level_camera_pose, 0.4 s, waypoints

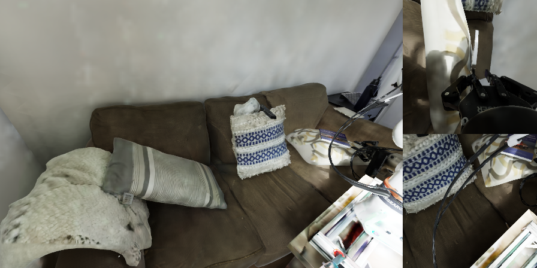R 972 579 789, -24 16 96, -3 -99 15, 35. Camera 986, 2 56 83, 100 -4 0
R743645447476516596497401515035

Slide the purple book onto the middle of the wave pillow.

R742641441478524595494403523035
